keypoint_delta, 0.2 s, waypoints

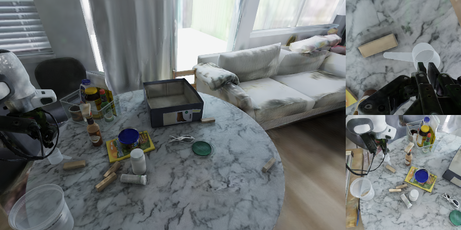R -465 478 477, 1 100 0, -99 1 16, 12. Camera 577, 0 58 81, 100 0 0

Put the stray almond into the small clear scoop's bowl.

R489509505484501501507500499
